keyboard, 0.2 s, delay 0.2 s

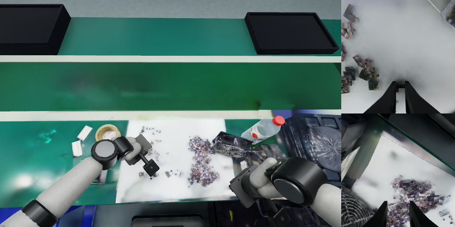R 225 544 5, 0 100 0, -82 0 -57, 22. L -114 655 124, 0 100 0, -73 1 -68, 9. Camera 666, 2 90 43, 100 -2 0

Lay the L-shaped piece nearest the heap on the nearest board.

L> r2 x9
